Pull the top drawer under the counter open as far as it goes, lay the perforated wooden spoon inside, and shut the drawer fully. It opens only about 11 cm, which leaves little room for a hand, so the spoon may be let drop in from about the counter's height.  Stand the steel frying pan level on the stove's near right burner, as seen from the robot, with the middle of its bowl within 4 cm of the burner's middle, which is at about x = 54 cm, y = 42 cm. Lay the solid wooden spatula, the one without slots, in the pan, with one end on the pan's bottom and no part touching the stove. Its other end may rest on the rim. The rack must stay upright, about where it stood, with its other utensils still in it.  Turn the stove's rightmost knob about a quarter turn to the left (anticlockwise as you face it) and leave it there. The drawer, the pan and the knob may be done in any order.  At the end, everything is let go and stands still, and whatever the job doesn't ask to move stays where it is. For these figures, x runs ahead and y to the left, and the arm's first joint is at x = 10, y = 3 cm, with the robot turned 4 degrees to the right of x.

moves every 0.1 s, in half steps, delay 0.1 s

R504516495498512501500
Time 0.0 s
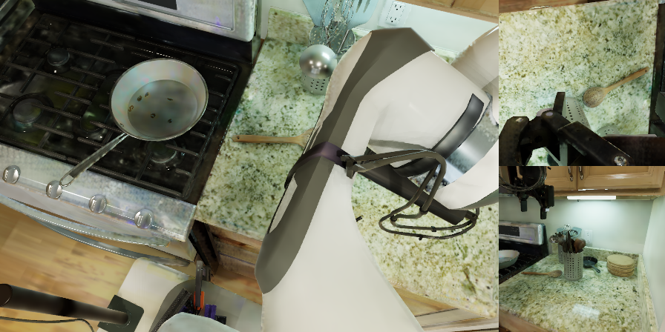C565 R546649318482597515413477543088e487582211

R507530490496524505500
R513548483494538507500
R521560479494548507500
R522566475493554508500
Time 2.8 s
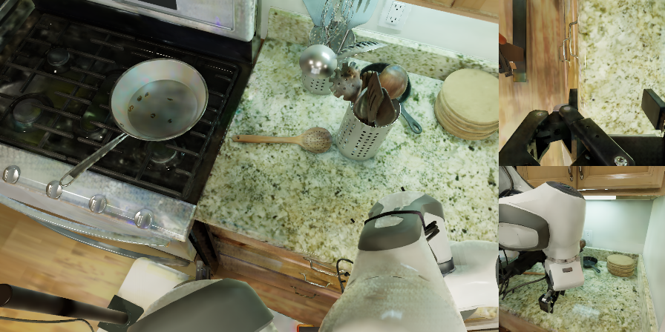C565 R570716290484596524537483591064e500577235

R520576466498552508474
R516580465498554508484
R510574467498554508472
R502568471496552505481
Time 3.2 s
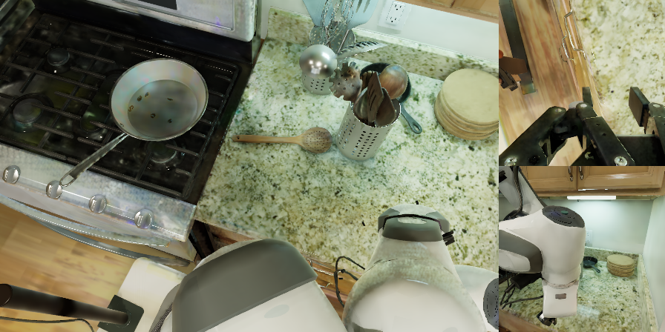C565 R572726286487595528560485578038e507577242

R495558476496552505475
R489550480498552506485
R482542484498552506477
R477536485501552504487
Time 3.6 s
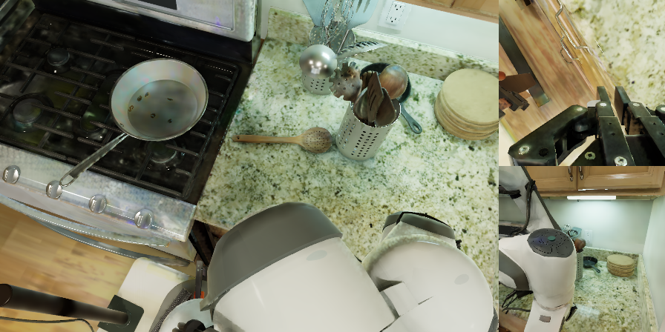C565 R571735282492595530580489558011e512579249

R472530490501550504491
R467526492501550504500
R462522495501550504500
R457518498501550504500
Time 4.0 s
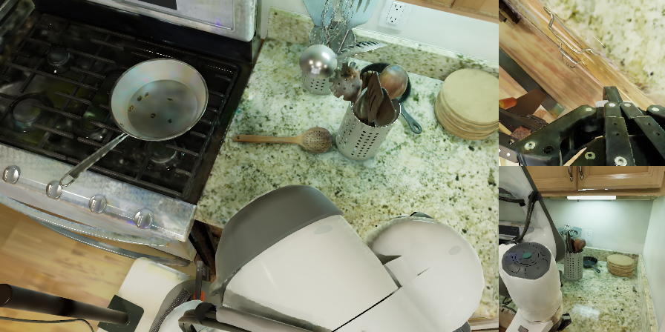C565 R567740281497594533594491534000e514580253

R454514499503550505500
R452512501503550505500
R448512501505550506500
R445512503505550506500
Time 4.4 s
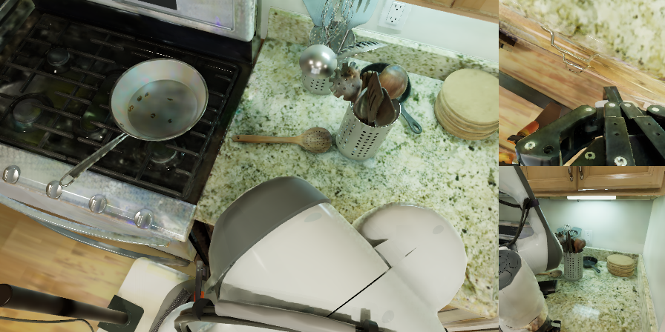C565 R560743281503594535600495507000e514580256

R445512503505548506500
R451512502505542504500
R458512502503534503500
R472508502502522501500
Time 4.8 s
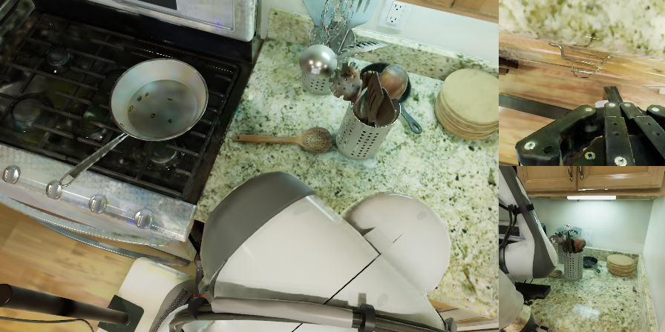C565 R552745282509593536598498482000e513580257

R480510505502514501500
R486514506502510501500
R486516506504508501500
R486518506504508501500
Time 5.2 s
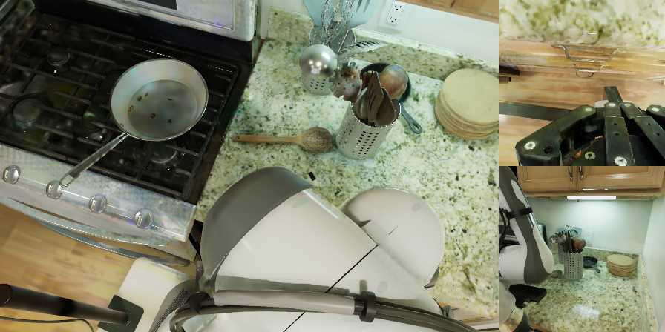C565 R549746282511593536596499473000e514581259

R486520506502508501500
R488518507502506501500
R490516507502506501500
R494510507
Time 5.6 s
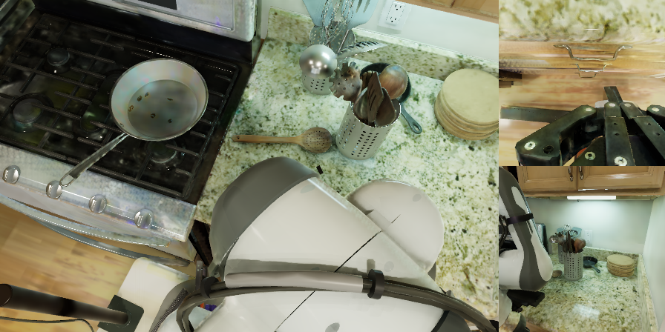C565 R547749282512592536595500468000e515582262

R498506508
R500502508
R502500509
R502500509
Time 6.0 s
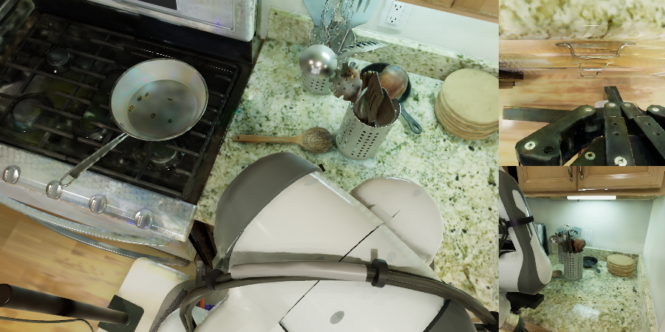C565 R547750282512592536594501467000e516582263

R502500509
R502500507
R503500505
R503500503
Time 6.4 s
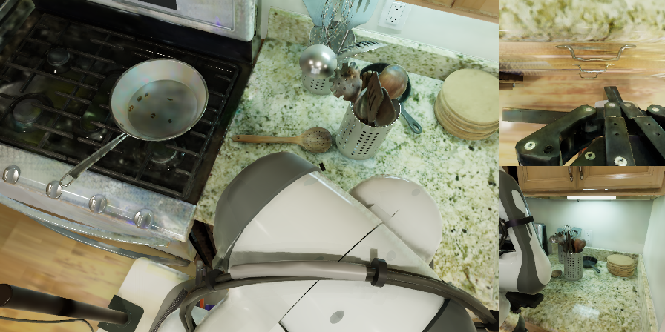C565 R547750282512592537594500467000e516582263

hold
hold
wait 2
R501524519505500497500
R501546538509500496500
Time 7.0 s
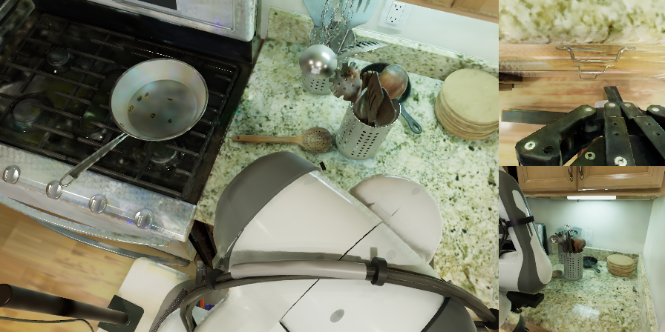C565 R547750283513592537594500467000e516583264

R501548534509498496500
R502562536507498498500
R507570542509498498500
R512572545509500496500
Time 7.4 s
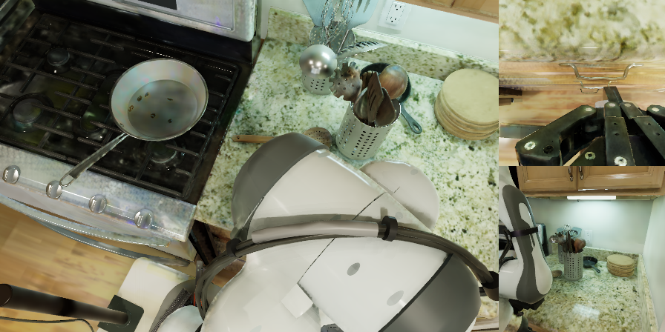C565 R547756290515589544594500467000e520587272

R512572543507498498500
R512558531
R510544522
R508532517
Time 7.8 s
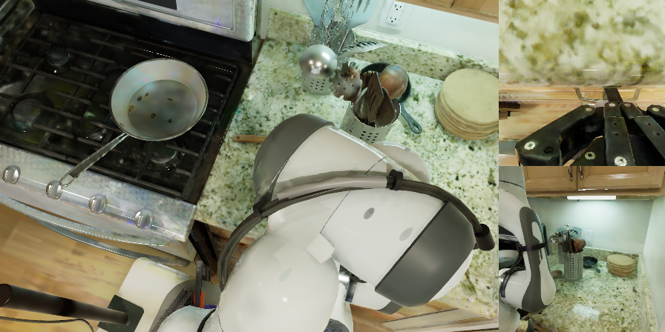C565 R549764296516586548595500468000e525595282

R506522514
R505518512
R504516509
R500518506
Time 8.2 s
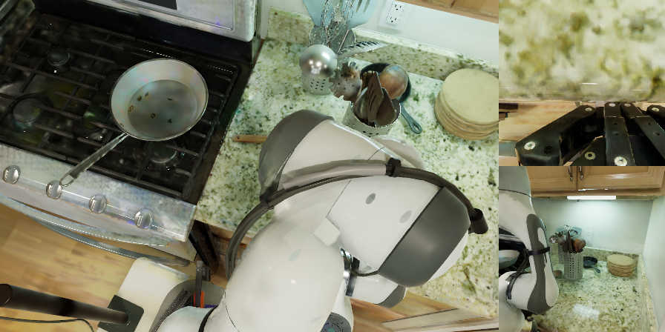C565 R550768298516587547595500468000e527599286

R500518506
R500518506
R501518504
R501514504
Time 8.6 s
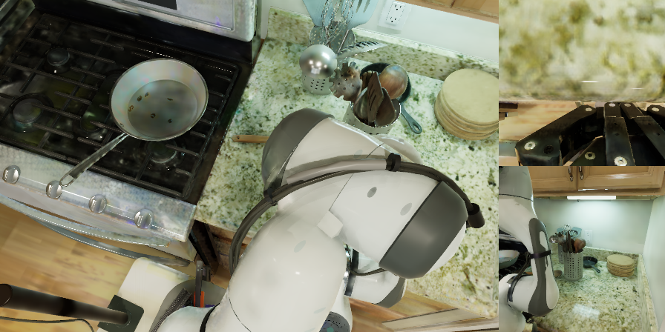C565 R550770298516587547595500468000e528601288

R501508504
R495506488498500501500
R491504472493500502500
R485504458488500505500
R479504442484502506500
R474504426477502508500
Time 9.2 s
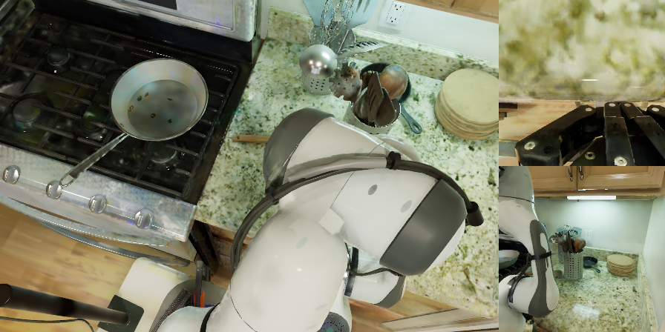C565 R550771298516587547595500468000e528602289

R469504412472502511500
R466504403468502511500
R465504398467502513500
R464504396464502515500
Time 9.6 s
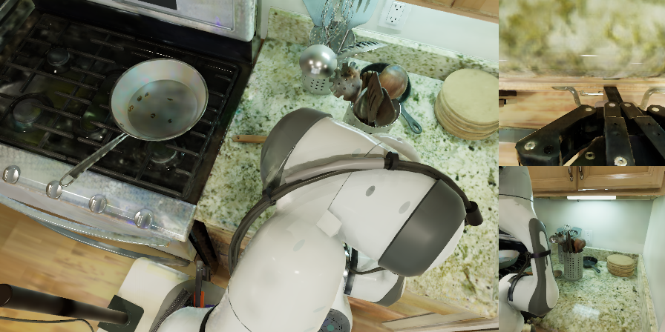C565 R548771293514590540595499468000e527601289

R464506394462502516500
R462506395460502517500
R463506398460502517500
R467506407462502516500
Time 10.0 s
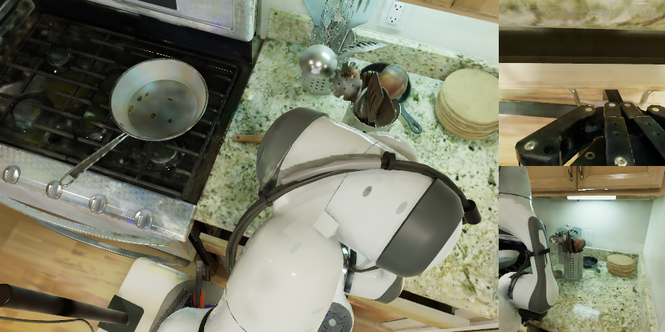C565 R545771284511596527595498468000e527600289

R470504418466502515500
R477504437476502512500
R480504446480502511500
R482504453483500510500
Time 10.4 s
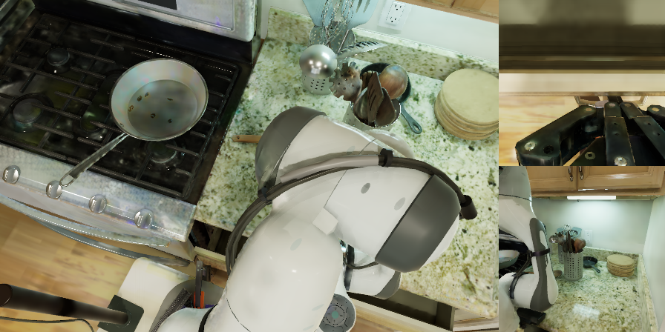C565 R542771275507599515595499468000e526601290

R482502455485500508500e496510513
R485502460487502509500
R485502458488502507500
R484502456486502506500
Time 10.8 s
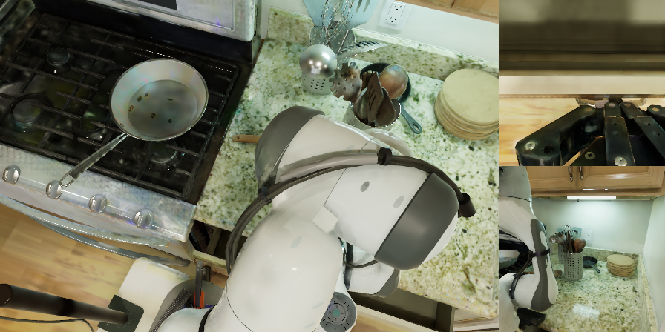C565 R541771273505599512595499468000e526602290

R483502451486502506500
R482502449485502508500
R484502454488502507500
R485502458490502507500
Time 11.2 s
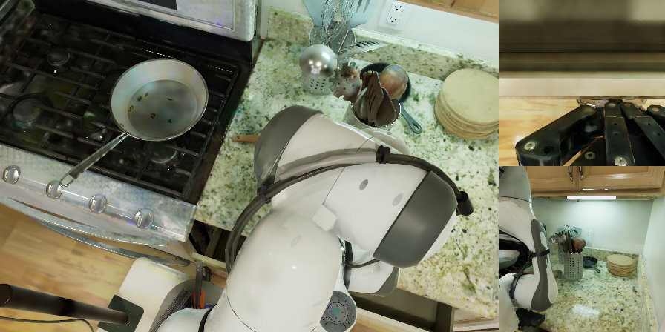C565 R541771271504599509595499468000e526602291

R486502463490500505500
R487502465490500505500
R487502465492500506500
R487502465492500506500
